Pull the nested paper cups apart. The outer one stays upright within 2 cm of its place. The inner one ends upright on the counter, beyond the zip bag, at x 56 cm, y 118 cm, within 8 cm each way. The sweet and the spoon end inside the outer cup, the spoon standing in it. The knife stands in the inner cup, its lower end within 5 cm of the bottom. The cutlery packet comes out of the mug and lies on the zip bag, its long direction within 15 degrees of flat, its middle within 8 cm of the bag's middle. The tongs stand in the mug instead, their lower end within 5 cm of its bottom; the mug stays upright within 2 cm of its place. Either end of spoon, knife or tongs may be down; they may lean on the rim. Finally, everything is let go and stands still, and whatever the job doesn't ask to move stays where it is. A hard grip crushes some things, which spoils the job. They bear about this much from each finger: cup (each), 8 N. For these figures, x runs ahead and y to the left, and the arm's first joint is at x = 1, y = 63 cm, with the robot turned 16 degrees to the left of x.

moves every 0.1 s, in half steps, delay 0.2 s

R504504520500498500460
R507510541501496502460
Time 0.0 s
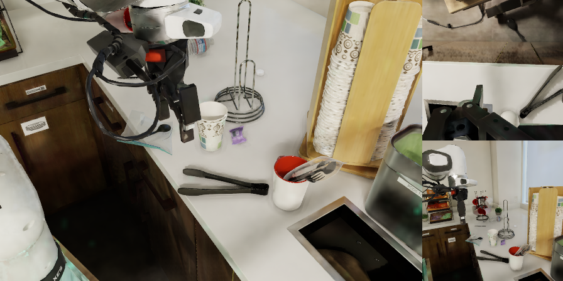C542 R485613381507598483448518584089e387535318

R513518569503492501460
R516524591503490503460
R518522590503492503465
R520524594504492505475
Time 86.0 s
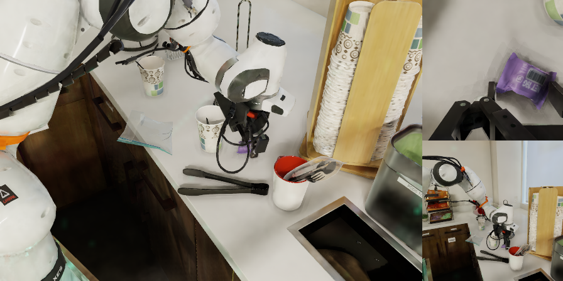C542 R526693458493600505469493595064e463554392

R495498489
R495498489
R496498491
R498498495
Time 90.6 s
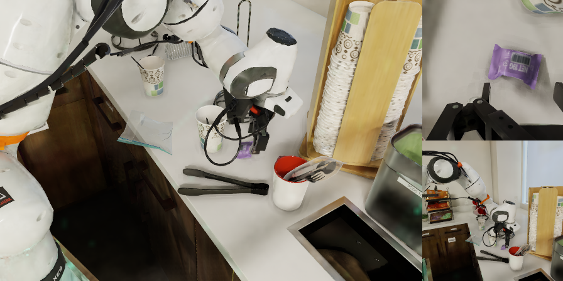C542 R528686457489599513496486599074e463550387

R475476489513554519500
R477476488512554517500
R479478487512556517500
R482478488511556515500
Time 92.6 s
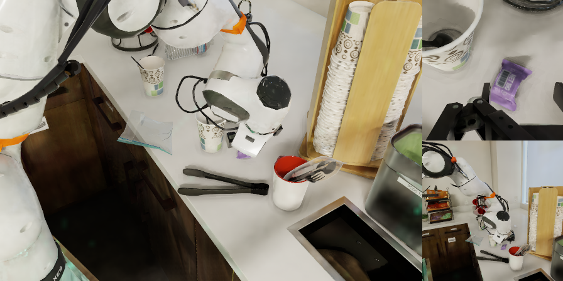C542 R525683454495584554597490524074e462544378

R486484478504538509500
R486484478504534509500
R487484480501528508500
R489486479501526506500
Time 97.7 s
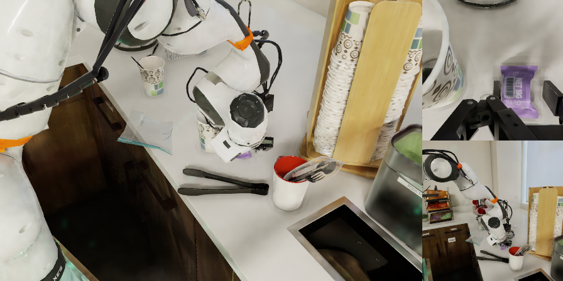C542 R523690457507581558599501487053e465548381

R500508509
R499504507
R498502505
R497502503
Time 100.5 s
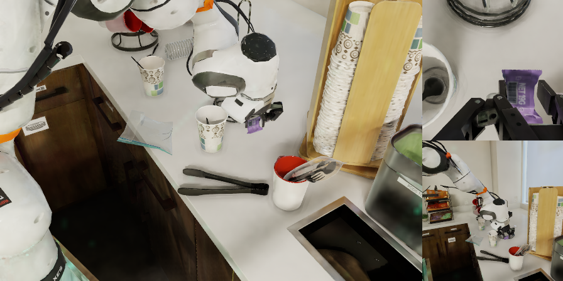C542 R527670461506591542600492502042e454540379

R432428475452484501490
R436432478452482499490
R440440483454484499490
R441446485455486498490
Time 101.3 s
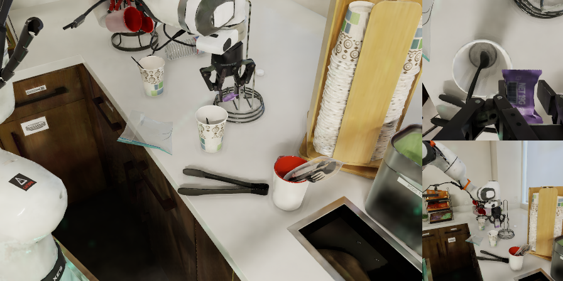C542 R509652464505600502596495528041e440533377

R475496483477496497490
R482506484479498496490
R486510484481500497490
R488512483481500497490
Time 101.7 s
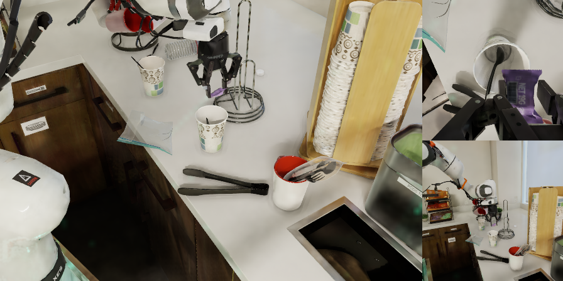C542 R502650464506599491594497534041e438533379

R489512485483500496490
R489512485483500496490
R492510486485502496490
R494508485486504498490
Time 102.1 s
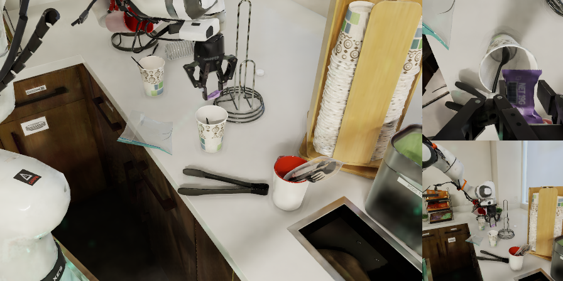C542 R500652464507599487593498537041e438534381

R495508485488504499490
R499504483490504498490
R501500482490504498490
R501498482492504497490
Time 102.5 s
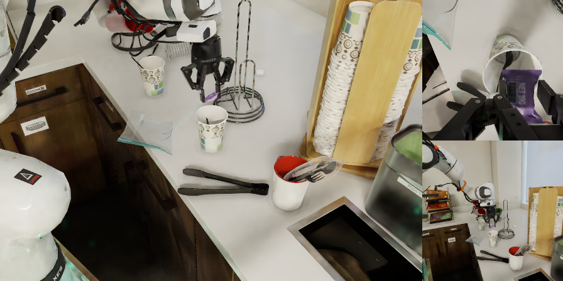C542 R498654465507598484593499537041e438535383

R502496484492504497490
R502496484492504497490
R502496484492504497490
R501496487493504499490
R500496491
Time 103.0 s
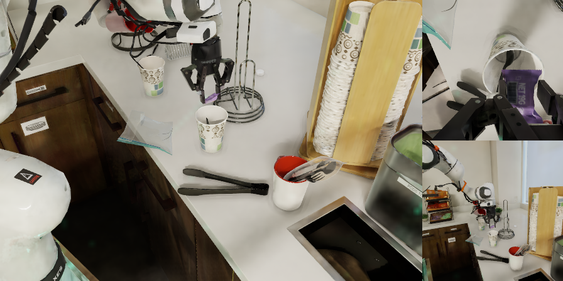C542 R498654464508598483593499537041e438535383

R500498496
hold
hold
hold
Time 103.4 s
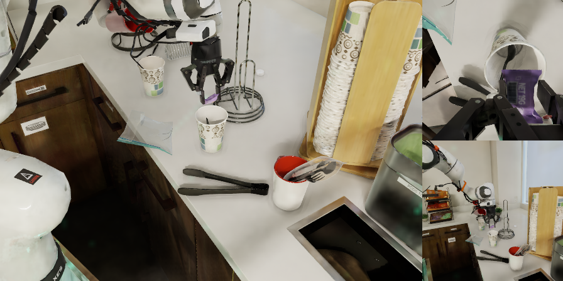C542 R498654463508598480593500536041e438536383

hold
R499510498499500498490
R501518497497500499490
R500530496495500498490
R502538495492500497490
R503542497491500495490
R504544498491500495490
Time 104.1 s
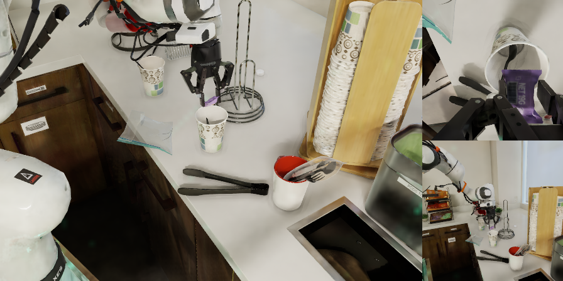C542 R498656462508597478593500536041e438536384

R503544501
R503544503
R504530505
R508528508
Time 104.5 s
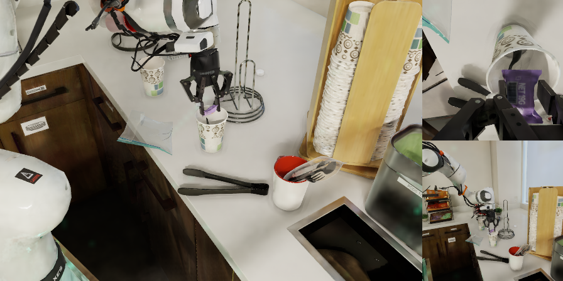C542 R498662460510596473594501535041e439539388

R508524509
R507520510
R506520508
R506522508
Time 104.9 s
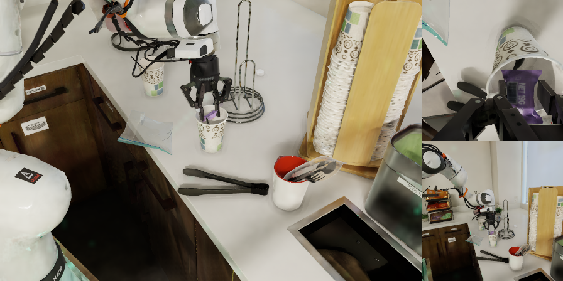C542 R498666460510595472594501535041e440541390

R506518508
R505518507
R505518507
R505516507
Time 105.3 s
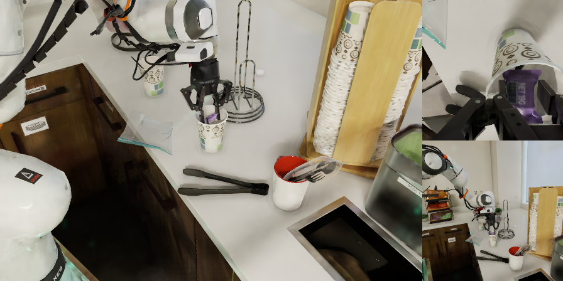C542 R498669460510595472594501535041e440541391

R505514507
R505512507
R505508507
R505506507
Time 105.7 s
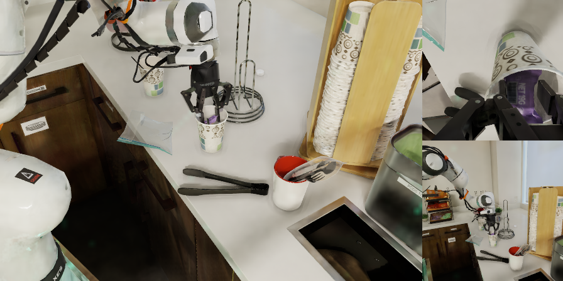C542 R498670460510595472594501535041e440542392

R505504507
R505504507
R503504503
R502504499
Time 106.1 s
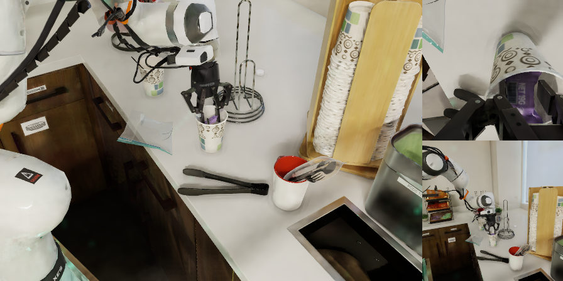C542 R498671461510596472593500536041e440542392

R500502496
R499502494
R499500494
R498498496
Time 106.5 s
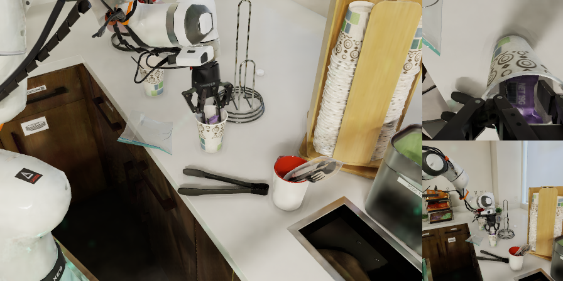C542 R499671462511596474593499536041e440542393

R499498498
R497496499
R497496499
R497496499
R497496499
R497496499
R497496499
R497496499
R497496499
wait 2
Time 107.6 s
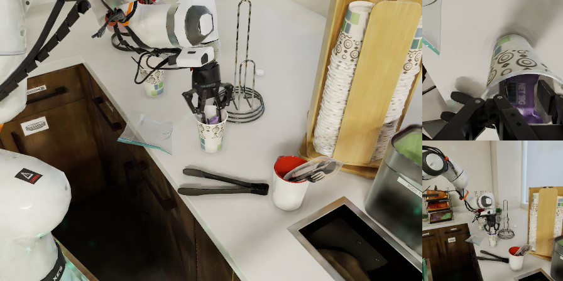C542 R499672461511596474594499535041e441542392

hold
hold
hold
R498502501500500500514
R498500501500500500505
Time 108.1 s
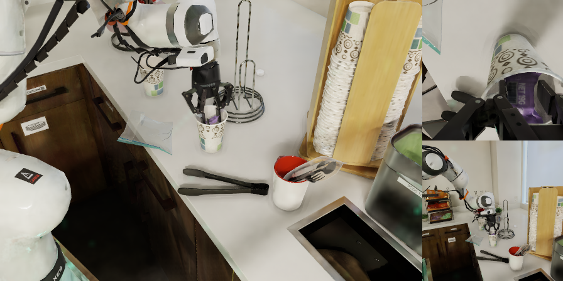C542 R499671461511596474594499535041e440542392

R498500501500500500505
hold
R498496501
R498490501
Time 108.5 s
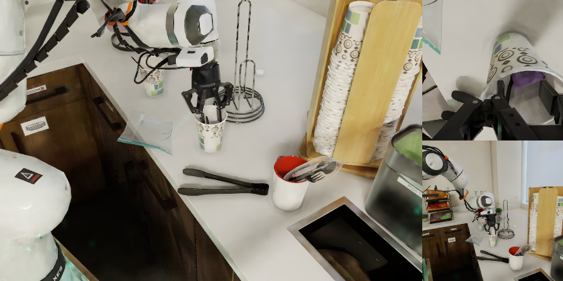C542 R499671461511596474594499535045e440542392

R500478500
R500468500
R499448498
R498432495
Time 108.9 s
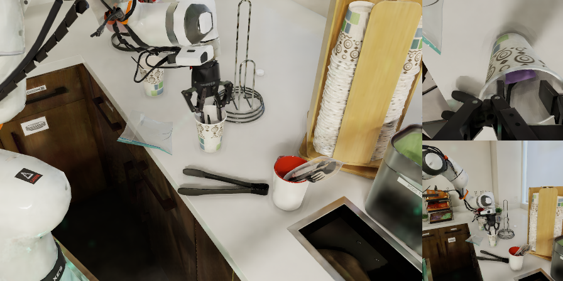C542 R499670462511596475593499536046e440541391

R503408488492496497500
R508388483488490492500
R536386458480484485500
R561392434474480476500
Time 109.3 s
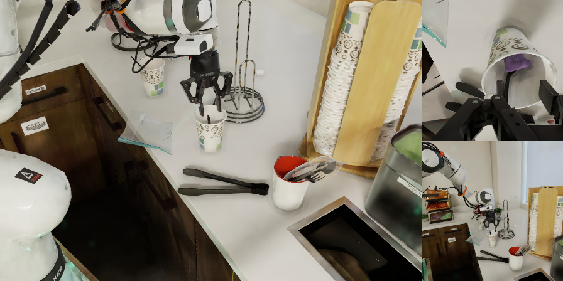C542 R498661461511596475593499536046e439538387

R574418419473478475500
R576444414474480476500
R570464415475480478500
R567474414475480478500
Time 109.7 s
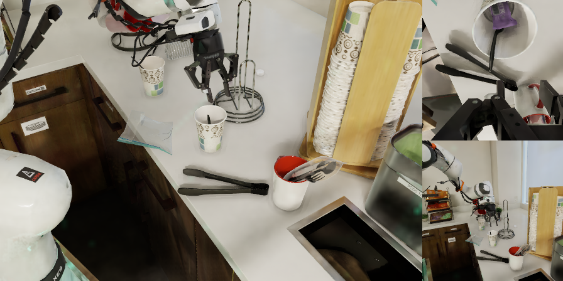C542 R506646454523592467590493544046e436534381

R568478416476480476500
R567478418476480476500
R568482420477480477500
R569484424479480477500
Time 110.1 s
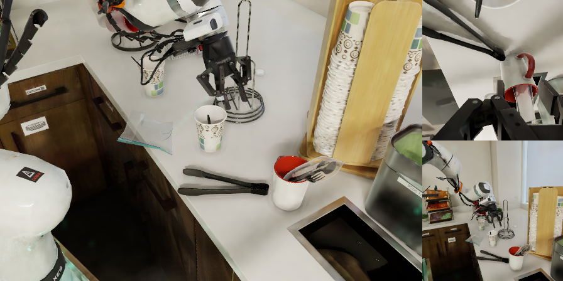C542 R516643442536584460584490553046e436532377

R572488425481480476500
R575492428482480475500
R575496428483480477500
R562498442487484480500
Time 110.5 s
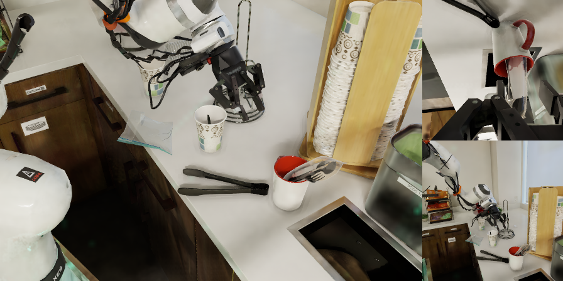C542 R525641430548575454578488562046e436531374

R562502447489486481500
R563502450489486481500
R550500465493488484500
R549502467494490485500
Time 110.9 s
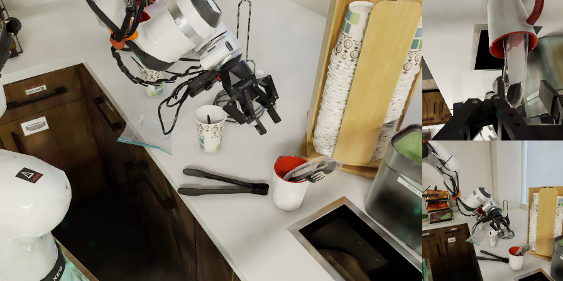C542 R534642420558566452571488569046e437530372

R547502473496490486500
R543500479497492488500
R544504481497492488500
R541504484498494490500
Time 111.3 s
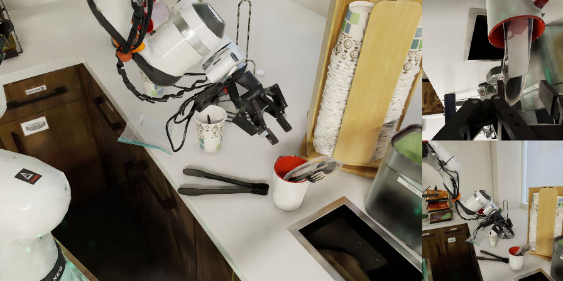C542 R539643414563561452568487573046e438530371

R539504489498494490500
R533504494499494492500
R533506496499494492500
R534508498498496490500
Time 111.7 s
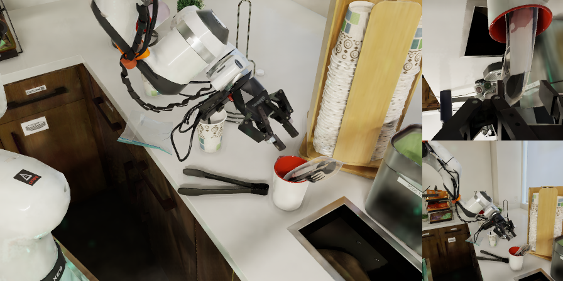C542 R542644410565559453566487574046e439530371

R536508497498496490500
R534510498499496492500
R535510500499496492500
R531508502499496494500
